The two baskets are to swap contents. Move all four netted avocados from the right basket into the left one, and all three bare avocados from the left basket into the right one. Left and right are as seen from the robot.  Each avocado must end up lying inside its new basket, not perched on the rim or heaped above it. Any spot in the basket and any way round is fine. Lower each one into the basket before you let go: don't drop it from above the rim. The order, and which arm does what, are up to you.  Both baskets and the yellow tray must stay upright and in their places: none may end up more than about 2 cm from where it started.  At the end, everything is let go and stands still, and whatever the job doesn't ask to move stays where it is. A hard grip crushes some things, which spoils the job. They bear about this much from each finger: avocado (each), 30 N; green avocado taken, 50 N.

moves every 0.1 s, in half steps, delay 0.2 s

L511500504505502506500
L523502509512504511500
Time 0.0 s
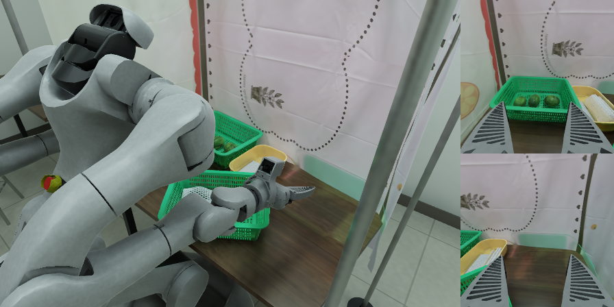C534 R549643421559537572577501437119e430592310 L452644504561536571576500435120e345591381

L551502520521510522495
L569508529526516531495
L590508542528524534495
L602512550529528538495
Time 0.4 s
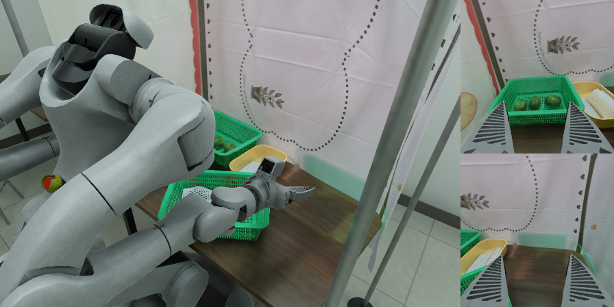C534 R549643421559537572577501437119e430592310 L458646506560536572572516432115e345600389

L607514556523532540495
L604514561518534543495
L591508567512532542495
L580504571508532543495
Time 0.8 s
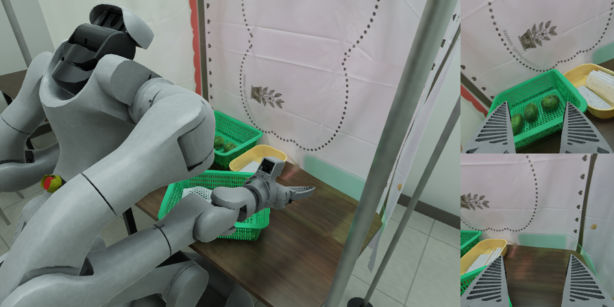C534 R549643421559537572577501437119e430592310 L477652513563543564548543424107e350620420

L565500571504530541495
L553494573501528541500e591424716
L543494566494528539495
L536486571494526536495
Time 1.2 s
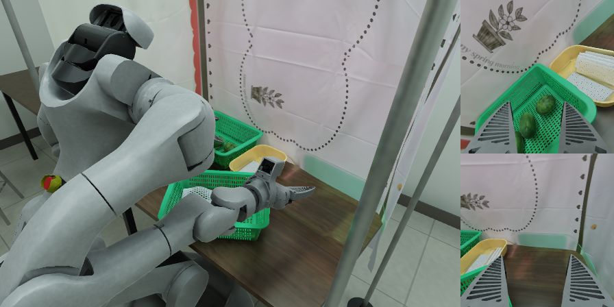C534 R549643421559537572577501437119e430592310 L492658520561563548513552415099e366621467

L530486566492528538495
L526486562491530539500
L522478563490534535495
L521476556489536533495
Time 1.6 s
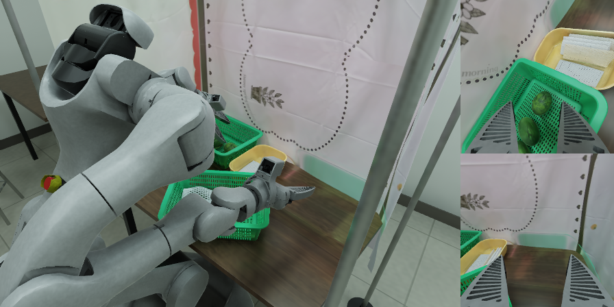C534 R549643421559537572577501437119e430592310 L498664526548583528479541411091e382602495

L517482545489540530495
L520482536489544525500e566390541
L516482531493548516495
L517474538498548510495
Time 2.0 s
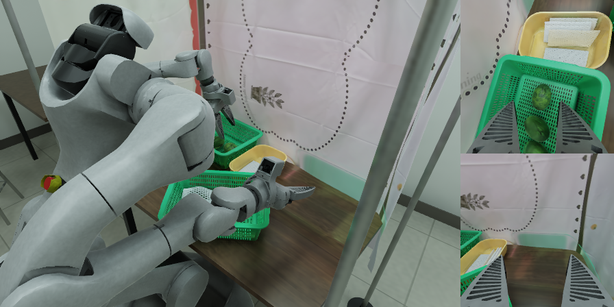C534 R549643421559537572577501437119e430592310 L500666531529595506446522419084e395582507

L511484519498538507495
L512482514500528500495e524454506
L509484508500514497500
L505488509
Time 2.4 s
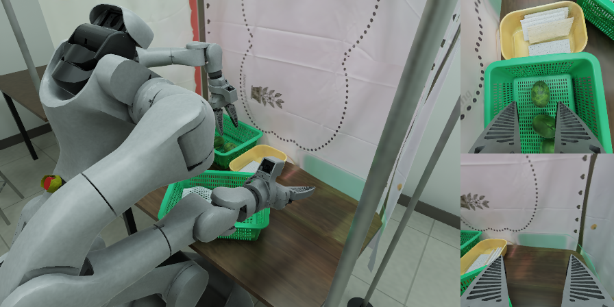C534 R549643421559537572577501437119e430592310 L500666535521598495423513437075e404569510

L504494505
hold
hold
L503498497
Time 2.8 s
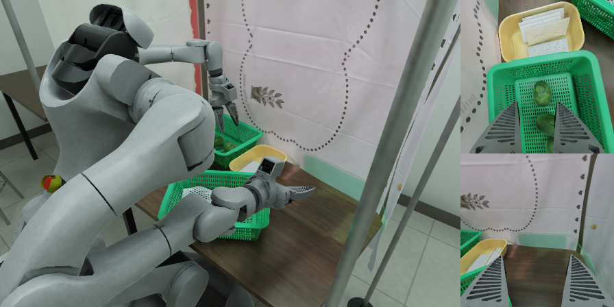C534 R549643421559537572577501437119e430592310 L501665536521598494421514441073e405566511

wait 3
L503502495505496506500
L505502491512492511500
L508534488520488515500
L510566487521486516500e564502496
L508590485513492510500e556510495
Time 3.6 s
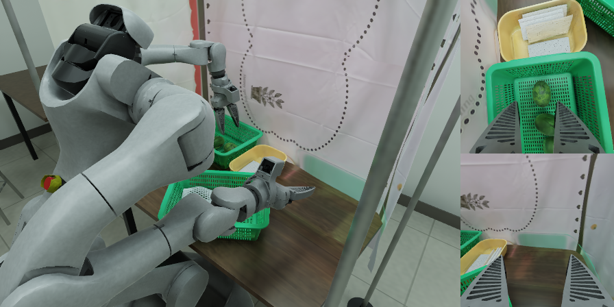C534 R549643421559537572577501437119e430592310 L502666535517599500423513438073e408566511

L512584498507496502500
L503578503
L493578495
L496558495498500501495
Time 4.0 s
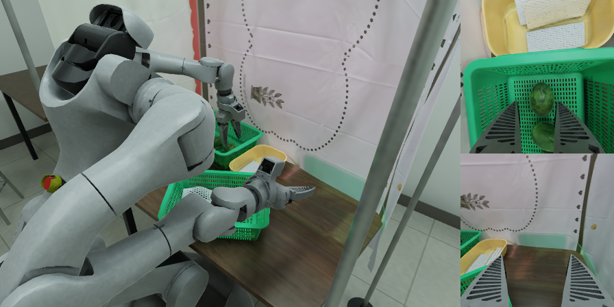C534 R549643421559537572577501437119e430592310 L504680534512599510425515436073e416568510

L496544495498500501495e516504497
L496524495498500501495e510494499
L504500505502500499495
L504496505502500499495
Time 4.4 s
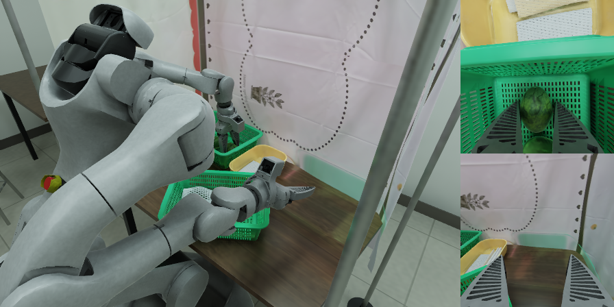C534 R549643421559537572577501437119e430592310 L502693532510599508425513435067e419573509

L500498503500500500495
L500498503500500500495
L500498503500500500495
L500498503500500500495
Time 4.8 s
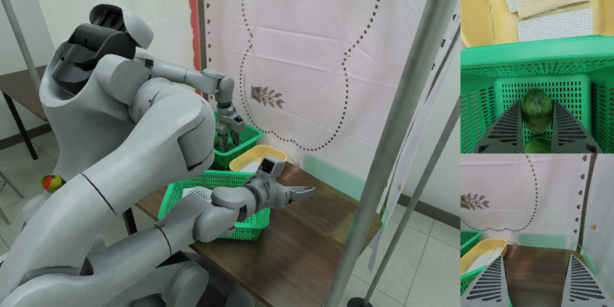C534 R549643421559537572577501437119e430592310 L503693532511599509425514435062e419572509

L498484501500500500508
L500470500
L501440502
L501418504
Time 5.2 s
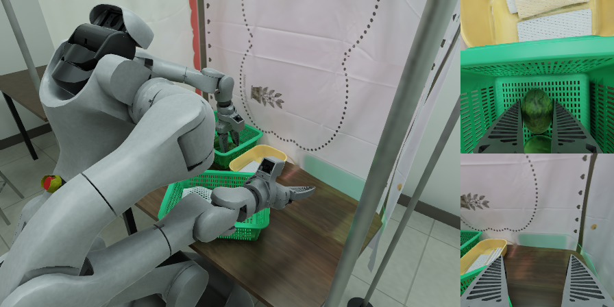C534 R549643421559537572577501437119e430592310 L502691532510599508425513435061e419571509

L503392500502502499500e488426507
L504378492502504499500e485414504
L508384472502512499500
L507408450502520499500
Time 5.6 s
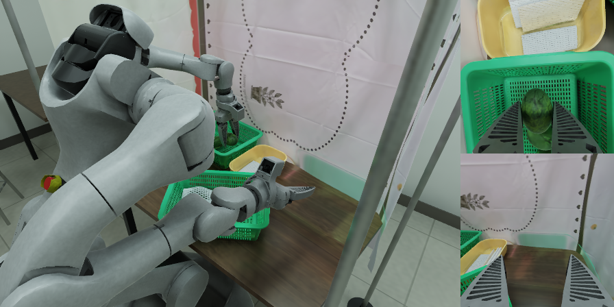C534 R549643421559537572577501437119e430592310 L502679531510599507424512436061e417564510

L499454443500520500500
L500480456499514498500e495464497
L498498479498508501500e500472497
L506488500
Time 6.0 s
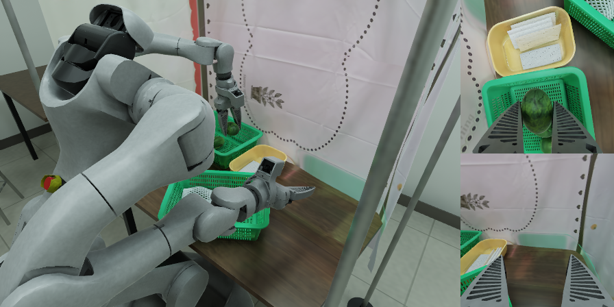C534 R549643421559537572577501437119e430592310 L503661522511599506417513445061e413552510

L505494503
hold
hold
L501500483502502499500
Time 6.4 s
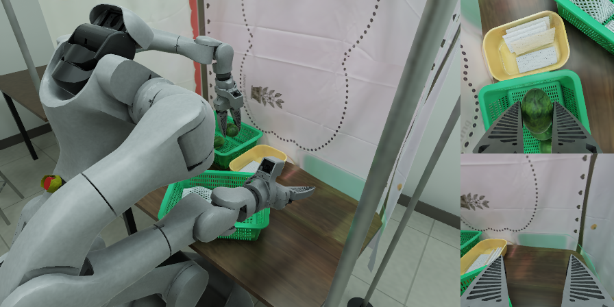C534 R549643421559537572577501437119e430592310 L503661520511599505416512447061e413549510

L500500463500506497500
L501500423502510496500
L501502395502514496500e506482498
L500504372499518496500e515482496
L504498368500520494500
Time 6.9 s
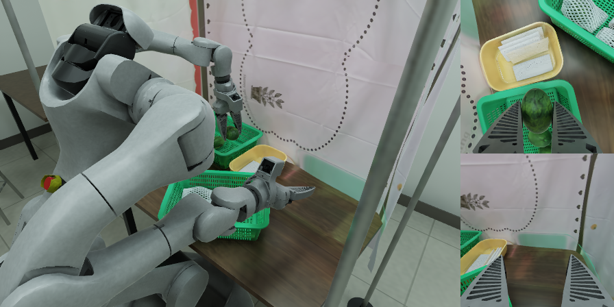C534 R549643421559537572577501437119e430592310 L503661509514599506414515452061e413549510

L502500362503520495500
L497506356502520496500
L495510355500520497500
L495512355500520497500
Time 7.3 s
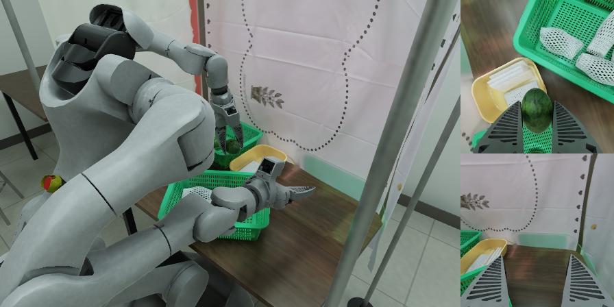C534 R549643421559537572577501437119e430592310 L504660484519598505409519464061e419548509

L495510363500520497500
L494510372500518497500
L494508403500512497500
L493508430499510498500
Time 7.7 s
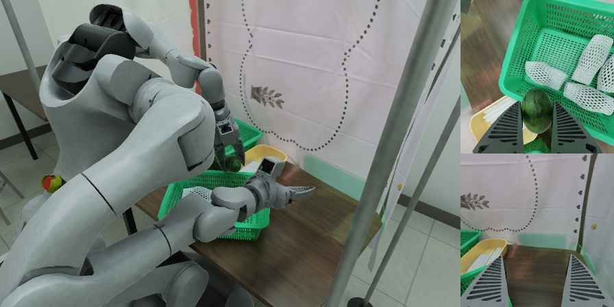C534 R549643421559537572577501437119e430592310 L505661458523597504406523477061e432552506

L501502445503508497500
L505500444505508496500e562432453
L509506427506510495500e576448438
L510516413505514493500
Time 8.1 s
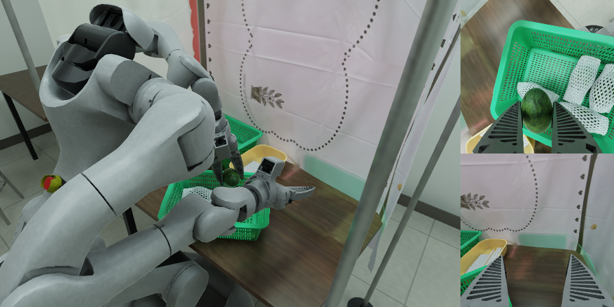C534 R549643421559537572577501437119e430592310 L503663443523597501404523482061e443549500

L507552415503514495500
L499582425503512497500
L492594447501508502500e554554449
L491592468e537544461
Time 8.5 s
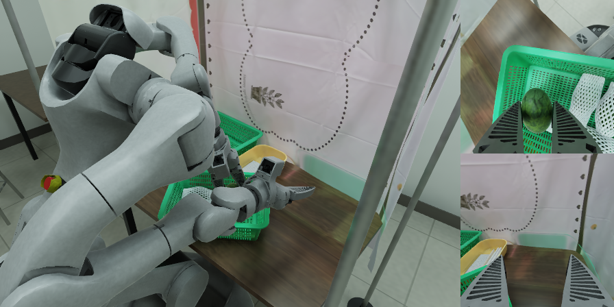C534 R549643421559537572577501437119e430592310 L505669428528596502404528491061e457546488

L496576483
L500562487
L501544492
L499532493e515488477
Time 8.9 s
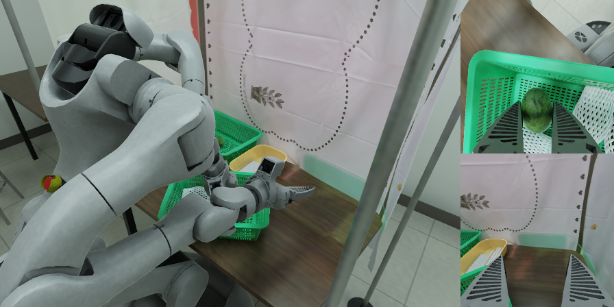C534 R549643421559537572577501437119e430592310 L504685423527596502404527493061e464554481

L499518496499502498514e515470474
L503504500500502497512
L503498500502500499507
L497502500e504492492
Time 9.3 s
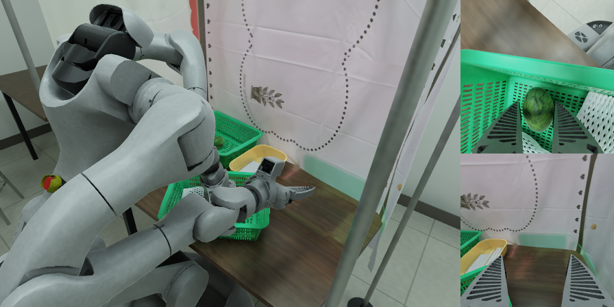C534 R549643421559537572577501437119e430592310 L504692422528596501404528494069e467554478

L497502503e503490495
hold
hold
hold
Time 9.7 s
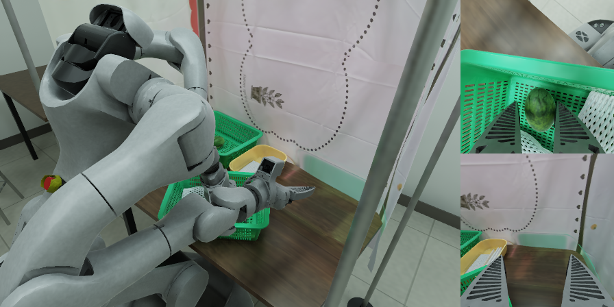C534 R549643421559537572577501437119e430592310 L504692422528596502404528494072e468553476

L496484498
L494466500
L494432502e490426498
L491408508e482400497
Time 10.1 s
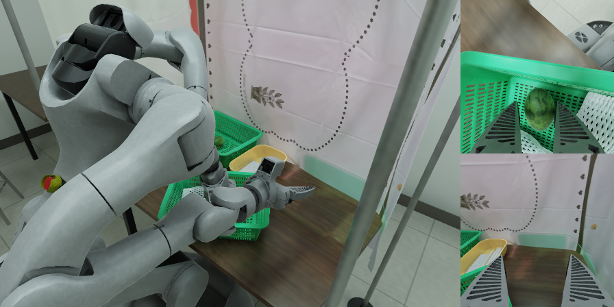C534 R549643421559537572577501437119e430592310 L504690421527596501404527493072e467550476

L486392509502506506505
L468394514503512516505
L453430519505516525500
L448464523506520529500e476416465
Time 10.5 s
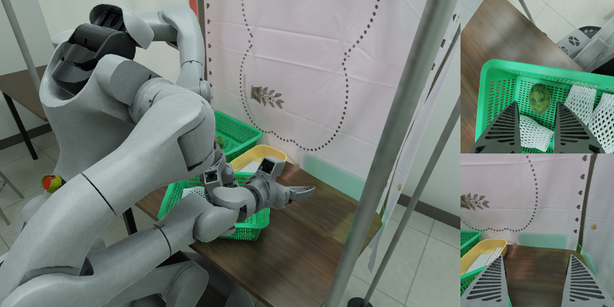C534 R549643421559537572577501437119e430592310 L499672421522598501403522496075e463534476

L439484520504524536500e486438465
L440486519502526537500
L453488516502520530500
L467492510500514521500
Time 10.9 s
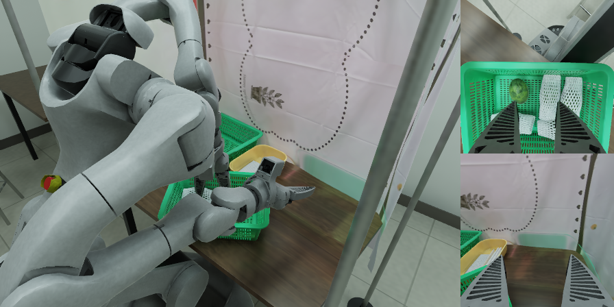C534 R549643421559537572577501437119e430592310 L486666425499600502401499511076e458519472

L485496504501506510500
hold
hold
hold
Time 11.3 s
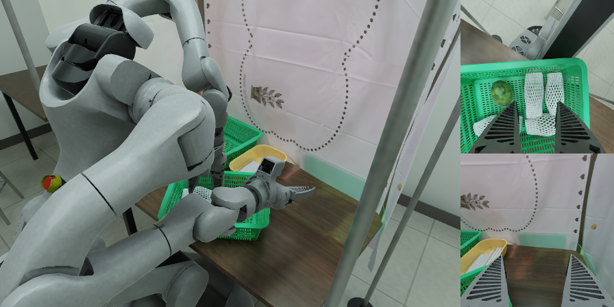C534 R549643421559537572577501437119e430592310 L480664426486599502403486519076e458517469

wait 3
L501518502
L500536500
L500562497
L500578497
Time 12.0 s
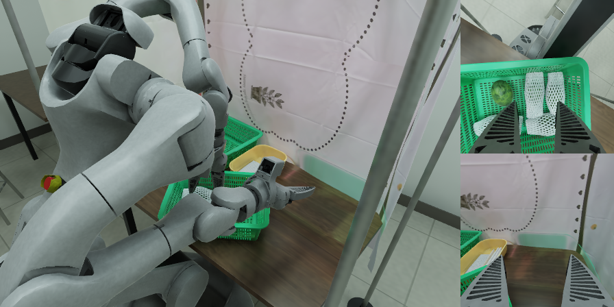C534 R549643421559537572577501437119e430592310 L480666427486599503403486518076e460518469

L499578496e532574513
L496570493e526574515
L494562492
L495556494
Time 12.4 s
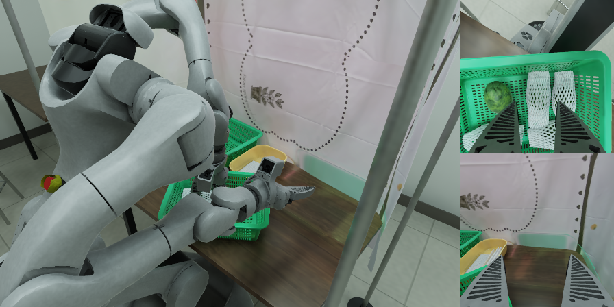C534 R549643421559537572577501437119e430592310 L481679427487599503403486518076e465528469

L498546494
L499538493
L500528494497502500495e503536513
L498522494497502500495e501534517
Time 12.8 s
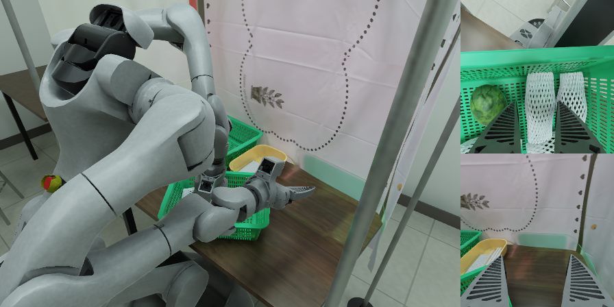C534 R549643421559537572577501437119e430592310 L481689427486599503403486518076e468538469

L496512495498498501495
L496506495498500501495
L499502498500500500495
L500502497500500500495
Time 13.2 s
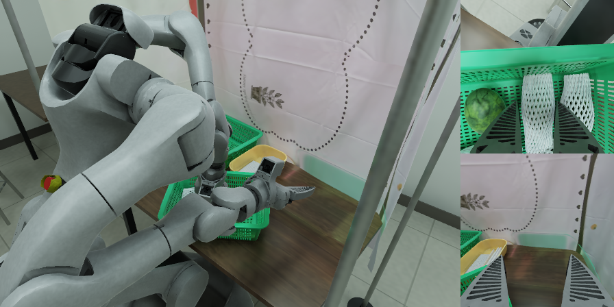C534 R549643421559537572577501437119e430592310 L480692426486599502403486519069e469542471

L500502497500500500495
L500502497500500500495
L499502498500500500495
L500500500499500498495
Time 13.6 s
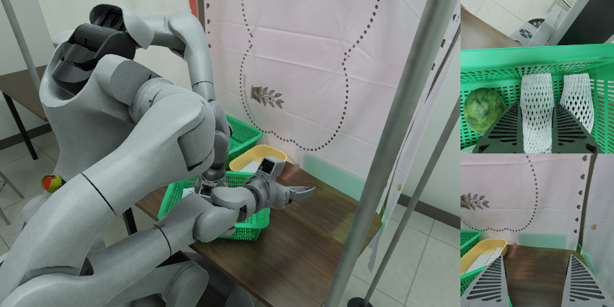C534 R549643421559537572577501437119e430592310 L480693426486599503403486518062e469542471

L500500500499500498495
L500500500500500500508
hold
L500486500
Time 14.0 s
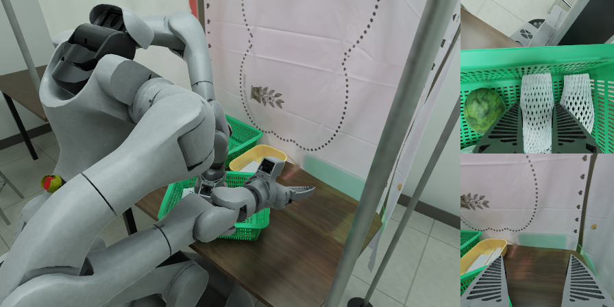C534 R549643421559537572577501437119e430592310 L480693426486599502403486518061e469542471

L500472500
L500440503
L497418505
L500396516e459432526
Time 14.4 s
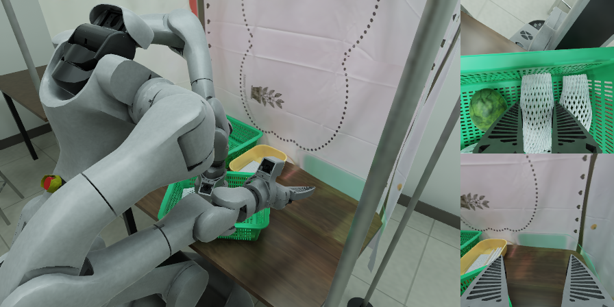C534 R549643421559537572577501437119e430592310 L481690426486599502403486519061e468541471

L501382523503494500500e446426532
L507398546503484497500
L507420567503476497500
L506454563502478499500
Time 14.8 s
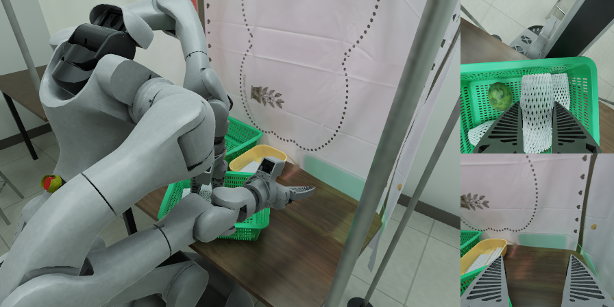C534 R549643421559537572577501437119e430592310 L481671426486599501403486518061e461528476

L504478549502482499500
L498492525500490500500
L496496508
L497498503
